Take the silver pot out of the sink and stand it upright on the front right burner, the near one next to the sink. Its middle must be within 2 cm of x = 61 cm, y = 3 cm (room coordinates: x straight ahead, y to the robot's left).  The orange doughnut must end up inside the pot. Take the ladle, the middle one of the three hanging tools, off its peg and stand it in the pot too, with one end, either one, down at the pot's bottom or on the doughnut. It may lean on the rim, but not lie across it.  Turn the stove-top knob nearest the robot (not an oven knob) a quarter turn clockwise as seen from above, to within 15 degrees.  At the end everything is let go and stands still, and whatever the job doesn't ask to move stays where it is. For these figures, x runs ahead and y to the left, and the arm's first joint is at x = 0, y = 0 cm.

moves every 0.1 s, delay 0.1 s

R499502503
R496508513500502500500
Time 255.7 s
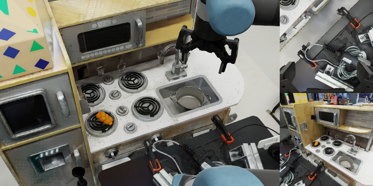C548 R536644400499600500593501462085

R492518528500504500500
R486529542500507500500
R480542552499509500500
R472554557499511500500
R465567559499512500500
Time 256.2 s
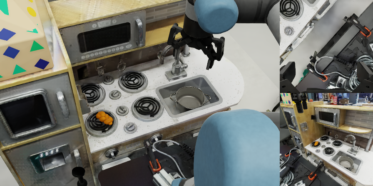C548 R531656416499600500589501454085

R458578557500513500500
R453589551500513500500
R449597541499513500500
R447603530499513500500
R448604518499513500500
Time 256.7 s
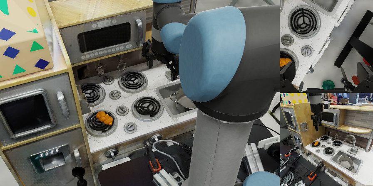C548 R511693439499600500578501437085

R451603507500513499500
R456596497499512499500
R462587490499510499500
R470572487499508500500
R478555487500506500500
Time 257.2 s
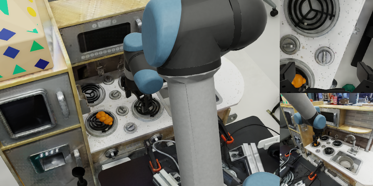C548 R491735441500600500565500424085

R487535490500504500500
R494517494
R499505496
R500502497
R500502497
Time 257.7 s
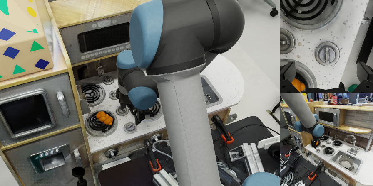C548 R487746439500600501561501421085

R500502497
R500501497
R500501498
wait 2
R500506499499500500460
R500511499499501500460
R500515500500501500460
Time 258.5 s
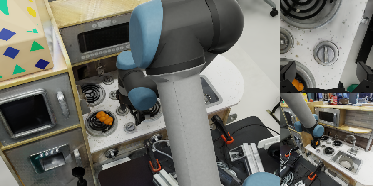C548 R487748438500600500561500421076

R499514501500501500460
R499514501500500500471
R499514500500501500481
R500509500
R499509501
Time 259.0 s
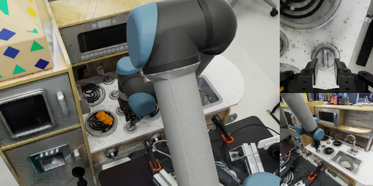C548 R486754438500600500560500420024

R500509500
R500510500
R500507501
R500506501
R500505501
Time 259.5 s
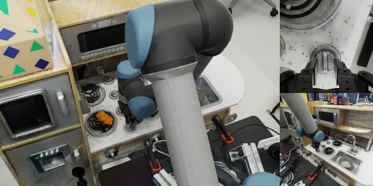C548 R486757438500600500560500420024

R500503501
R500501501500502500489
R499501501500504500489
R499501501500516500490
R500500501500526500500
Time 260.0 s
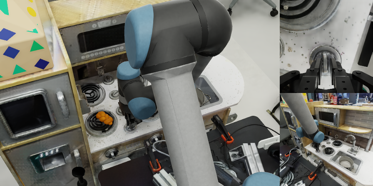C548 R486758438500600500557500418013

R500500501500539500500
R500500501500545500500
R500500501500552500500
R500499501500554500500
R500499501500555500500
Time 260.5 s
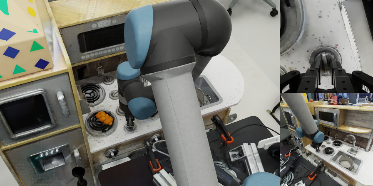C548 R486758438500600500496500400013

R500500501501555500500
R500499501501553500500
R500499501500552500500
R500499500500541500500
R500499501500532500500
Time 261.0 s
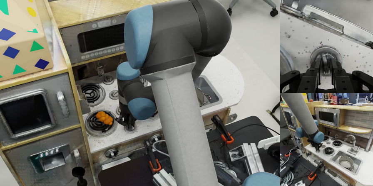C548 R486759438500600500424500435013

R500499501501517500500
R500499501500509501500
R500485501500502501513
R501470501500500500513
R501473501500500500512
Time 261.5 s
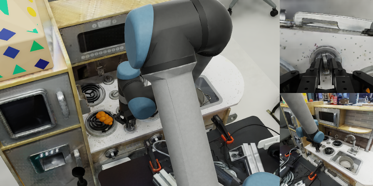C548 R486756438500600500411500454020

R501487501
hold
hold
hold
R485488505500492501512
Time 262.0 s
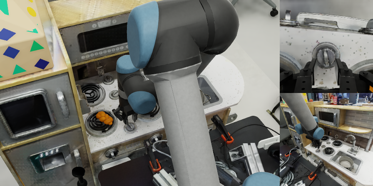C548 R486751438500600500411500454026

R469477510500484502512
R456468514500477504523
R455468514499477504513
R455468513500477504523
R455468513500478504513
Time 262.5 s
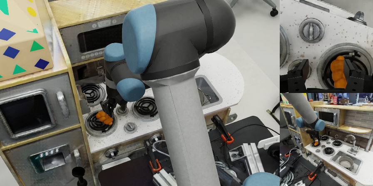C548 R472741442496600498426496433050

R471479509501486503511
R486489505500493502500
R498498500
R498498500
R499498501
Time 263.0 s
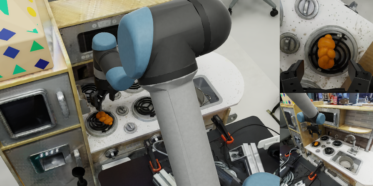C548 R463735445494600497438494421062

R499498501
R499498501
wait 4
R499506500500500499500
R498512500501500498500
R497517499
R498518499501500498500
R498519499500500498500
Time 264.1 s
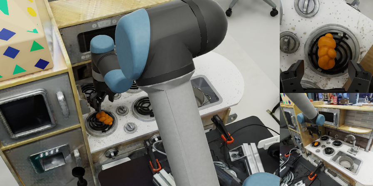C548 R462737445495600499438496421062

R498519500500500497500
R498519499501500497500
R498520499
R498520498501500498500
R499521498
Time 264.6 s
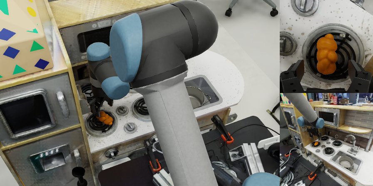C548 R461745445498600500438499421062

R500520498500500498500
R500521499
R500520499
R501520499
R501516499
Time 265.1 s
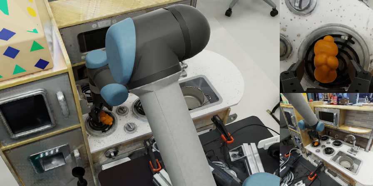C548 R460752445499600500438500421062

R501513499
R501509499
R501508499
R501505499500501499460
R501504499500501499460
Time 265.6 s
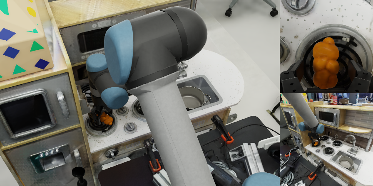C548 R460756445500600500438500421061

R501503499500500499460
R501503499499500500460
R502499498499500500463
R502501499500500500463
R502489499500500499463
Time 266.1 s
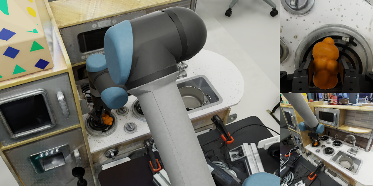C548 R460756445500600500438500421037

R502480500
R511471503499494499490
R519470506500489500490
R528472510500483500490
R530474511500482500490
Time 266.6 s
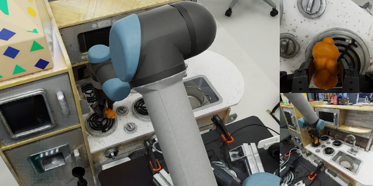C548 R464746446500600500446500416037

R532475512500481500490
R532475511500481500490
R521484507500488500490
R511493503499495500490
R502500500
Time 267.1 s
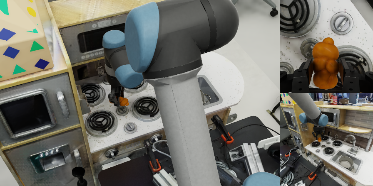C548 R475736451500600500469500405037

R502500499
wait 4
R503501502500499500490
R509503507500497500490
R519506514500495500490
R530509521500492500490
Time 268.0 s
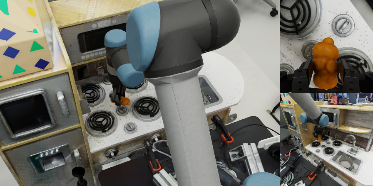C548 R477736452500600500470500404037

R540512527500490500490
R548515531500488500490
R555517533500486500490
R562519533500485500490
R567520532500484500490
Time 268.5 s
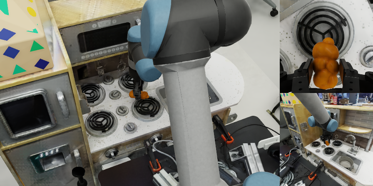C548 R497741464500600500487500401037

R570520530500484500490
R570520527500484500490
R569520523500484500490
R566519518500485500490
R562518514500486500490
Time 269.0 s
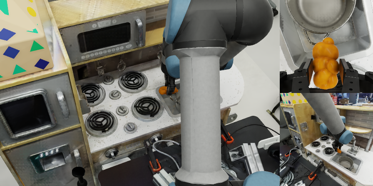C548 R528749477500600500512500401037

R555516511500488500490
R546514508500490500490
R534510505500493500490
R521507503500495500490
R509505502
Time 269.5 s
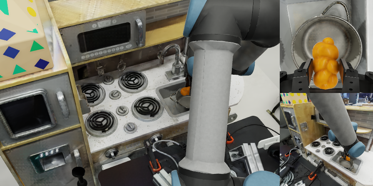C548 R548754481500600500527500404037

R503504501
R500503500
R500502500
R500502500
hold
hold
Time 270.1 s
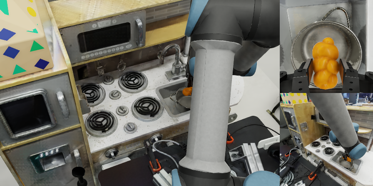C548 R551755481500600500529500404037

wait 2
R500506500
R500511500
R500516501
R499515501
R499515501
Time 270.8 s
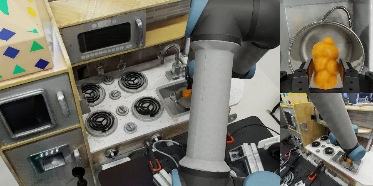C548 R551759481500600500529500404037

R499515501
R499515501
R499516501
R499515500
R499515500
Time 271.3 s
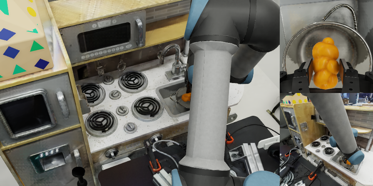C548 R551766482500600500529500404037

R498515500
R498515501
R498516501
R499515501
R498512500
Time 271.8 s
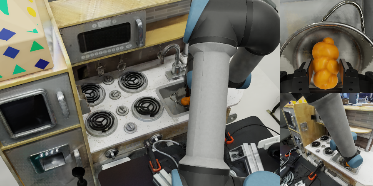C548 R550772482500600500529500404037

R498509500
R498505500
R499503500
R499501500500500500514
R499500500500500500509
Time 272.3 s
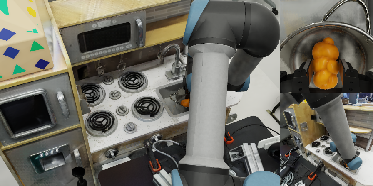C548 R550776482500600500529500404037

R499500500500500500509
hold
R500485500
R500470500
R500457500
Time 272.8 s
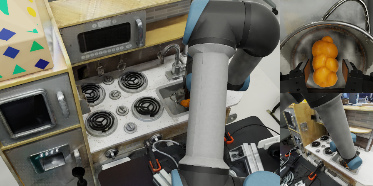C548 R550774482500600500529500404046

R500456500
R500471500
R500486500
hold
hold
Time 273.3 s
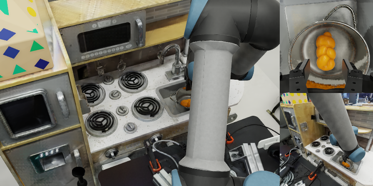C548 R550761482500600500529500404046

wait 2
R494496501501503501500
R489494501503506502500
R485491502504509503500
R485491502504509503500
R487492503504508502500
R487492502504507502500
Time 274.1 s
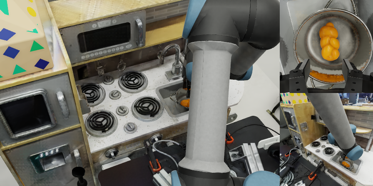C548 R545758482497600504519505402046

R487492502504507503500
R485491503504508504500
R485491503504508504500
R487492503503507503500
R487491502503507503500
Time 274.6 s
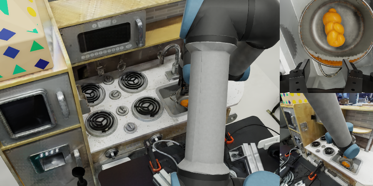C548 R539755483493599510507511401046

R486492502503508503500
R485491502504508504500
R485491503504508504500
R487491503503507504500
R487491503503507504500
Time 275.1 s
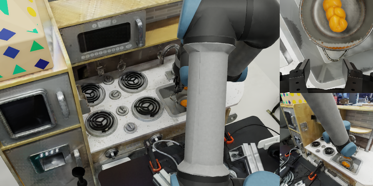C548 R533752484489598516495516401046

R486492502503507504500
R485491502504508504500
R485491502503508504500
R487492503503507504500
R487492503503507504495
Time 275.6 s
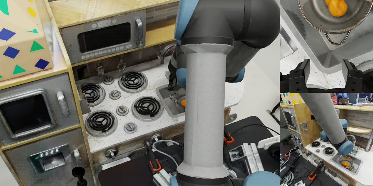C548 R527748485485597522482519403046

R486491502503507504495
R485490502503508505500
R485491502503508505500
R487492502503507505500
R487492502503507505500
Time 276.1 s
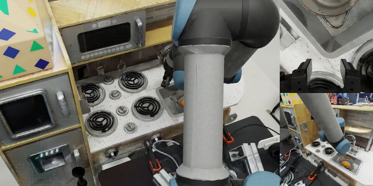C548 R521745485482594528469521407041

R486491503503507506500
R485491503504508506500
R485491503504507506500
R489493502503505504500
R488493502503505505500
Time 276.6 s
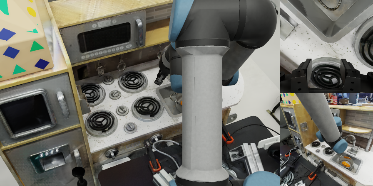C548 R515742486478591534458523412041

R487493502504506506500
R485491503505507508500
R486493502505507508500
R486494502505506508500
R485495502505507509500
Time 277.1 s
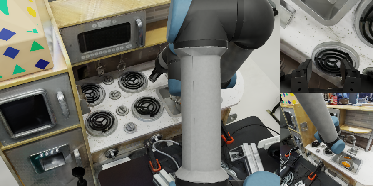C548 R509737488472586543447523418041

R485494502505507509500
R487496501504506508500
R487496501504505508500
R486496501504505509500
R485494501504506510500
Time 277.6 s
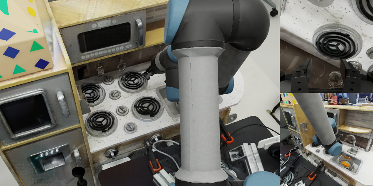C548 R503734489466578552437522426041

R487496501503505508500
R487496501503505508500
R487496501504505509500
R486495502505505510500
R487496502504505509500
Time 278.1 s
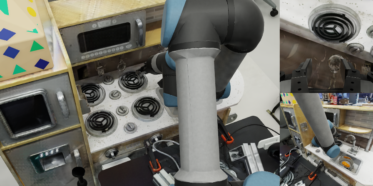C548 R497730490460569560428517433041

R488497501503504508500
R489497501502504507500
R490497502503503506500
R491497502502503506500
R492498502502502506500
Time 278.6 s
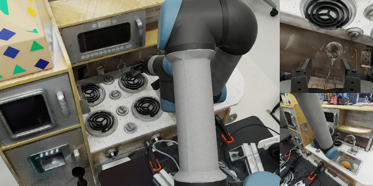C548 R492728491456561566422511438041

R493498501502502505500
R494499501502502504500
R495499501502502503495
R495500501501501504495
R495500501501501503500
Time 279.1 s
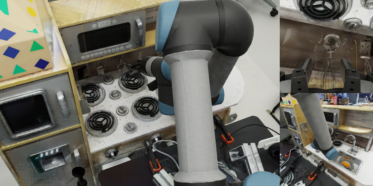C548 R489726491454556569420507441038

R496500501501501503500
R497500502501501503500
R497500501501501503500
R497500501
R498500501501501502500
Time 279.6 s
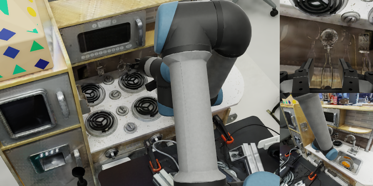C548 R487725491453553570419504442036

R498501501
R497501501501501502500
R497501501501501502500
R498500501
R498500501501501502500
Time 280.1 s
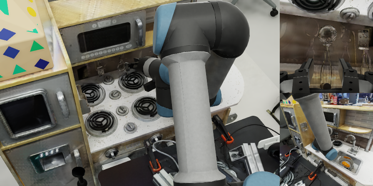C548 R486724492452551572418503443036

R497500501
R497500501501501502500
R497501500
R498501501501501502500
R498501501
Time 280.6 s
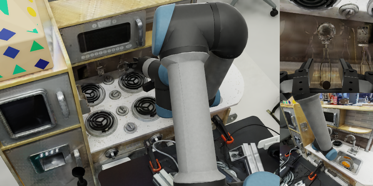C548 R485724492452549573417501444036

hold
hold
hold
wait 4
R498503504501500501500
R495505508502500502500
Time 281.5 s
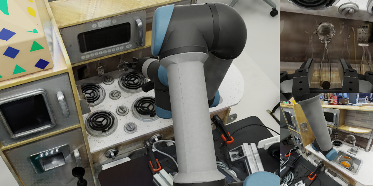C548 R485724492452548573417501445036

R493508511503500503500
R493508511504500503500
R493508510504500503500
R493508510504500502500
R493508510503500502500
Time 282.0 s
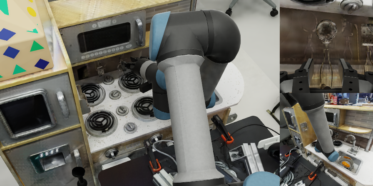C548 R482727497450542576417500445036

R493508511503500502500
R493507511503500503500
R492507511503499502500
R492507511503499502500
R492507511
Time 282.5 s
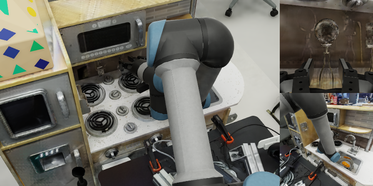C548 R479730502449536578417500445036

R493507511501500502500
R493506510
R495505507
R495504507501500500500
R496505507
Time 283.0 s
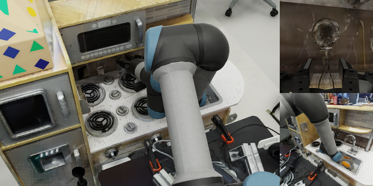C548 R476732506448534578417500444036

R495505508
R497503504
R497502504
R497503503
R497503504
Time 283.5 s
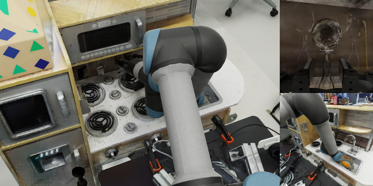C548 R474734509448533579417500444036

R498502502
R500501501499500500464
R500500500499500500464
R500500500500500500465
R500498501500500500481
